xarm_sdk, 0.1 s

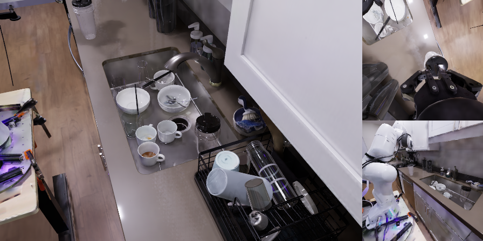R 498 540 248, 1 0 -100, -92 38 -1, 24. Camera 404 -938 805, 26 65 -72, 93 -38 0
arm.set_servo_cartesian([498.2, 539.6, 248.1, -179.6, 0.4, -112.6])
arm.set_gripper_position(234)

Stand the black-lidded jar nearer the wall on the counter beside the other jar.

arm.set_servo_cartesian([495.4, 490.8, 258.7, -180.2, 0.4, -116.3])
arm.set_gripper_position(268)
